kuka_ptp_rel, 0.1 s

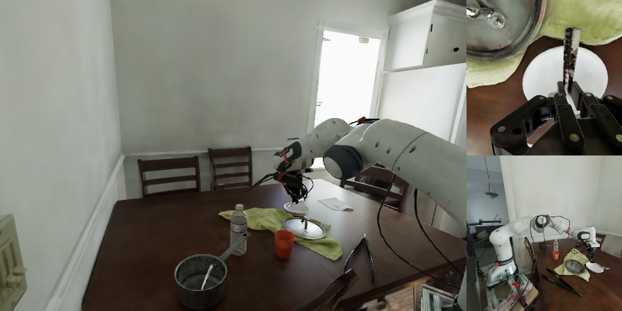R joints -21 66 -30 -58 22 123 56, 609 -522 81, -4 -17 -98, 98 -18 -1, 12. Camera 167 573 556, 61 -77 -21, -78 -63 3

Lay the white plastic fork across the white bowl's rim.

PTP_REL {A1 -0.10, A2 0.37, A3 0.10, A4 0.28, A5 -0.01, A6 0.13, A7 0.08}
GRIP(0.3)
